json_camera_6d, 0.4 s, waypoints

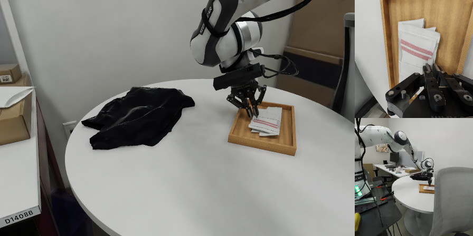R 249 -13 794, 40 86 32, -85 22 48, 10. Camera 403, 0 -88 -48
{"arm": {"position": [0.249, -0.013, 0.794], "rotation": [-0.343, 0.461, -0.818, -0.848, 0.222, 0.481], "gripper": 0.010}}

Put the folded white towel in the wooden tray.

{"arm": {"position": [0.248, -0.012, 0.793], "rotation": [-0.331, 0.455, -0.827, -0.855, 0.225, 0.467], "gripper": 0.024}}
